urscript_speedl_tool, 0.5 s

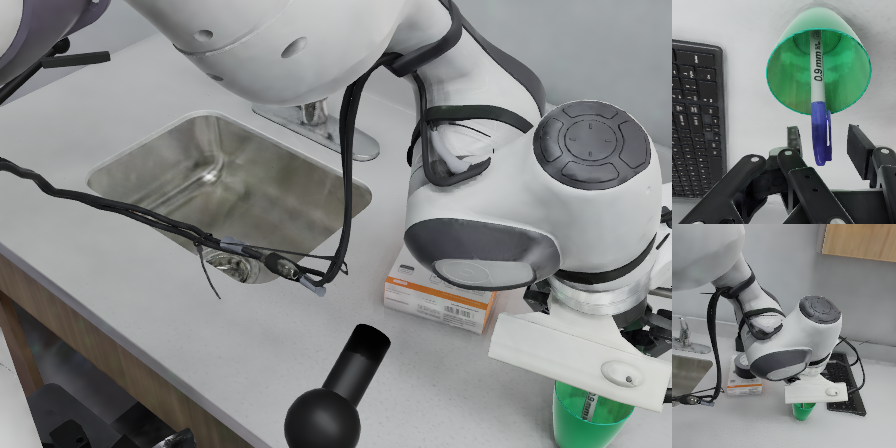R 264 586 505, 31 90 29, -85 13 51, 36. Camera 855, 0 65 76, 100 0 0

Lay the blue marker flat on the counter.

speedl(in_tool([0.001, -0.001, 0.023, 0.00, -0.01, 0.00]), a=5)
rq_move(255)
